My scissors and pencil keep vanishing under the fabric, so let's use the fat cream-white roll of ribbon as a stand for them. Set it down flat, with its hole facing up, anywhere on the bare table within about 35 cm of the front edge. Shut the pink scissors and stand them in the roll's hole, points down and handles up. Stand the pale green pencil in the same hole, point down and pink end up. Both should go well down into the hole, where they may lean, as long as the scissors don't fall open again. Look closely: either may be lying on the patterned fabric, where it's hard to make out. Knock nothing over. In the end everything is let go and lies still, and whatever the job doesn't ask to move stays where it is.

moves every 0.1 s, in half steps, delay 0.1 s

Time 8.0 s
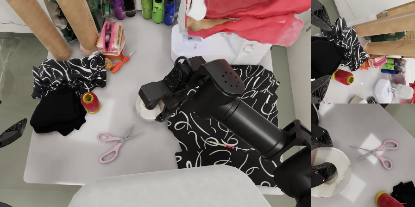C573 R495693297463590476447501585032e579635250 L399660294543555571585500448092e417645181

hold
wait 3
R498508500
R498516500
R498518498
R496516496e505490508
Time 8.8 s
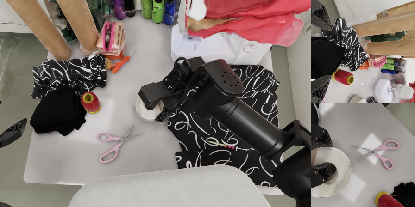C573 R495695297462590477447500585032e579635250 L399660294543555571585500448092e417645181

R498514496e507488509
R504514500502498498490
R502514500
R500512498
R500508498
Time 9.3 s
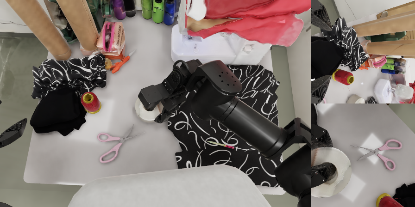C573 R494698297463590477447500585032e579633251 L399660294543555571585500448092e417645181

R498504496
R498502496
R498502496
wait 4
R500500500500500500515
R500500500500500500515
R500500500500500500512
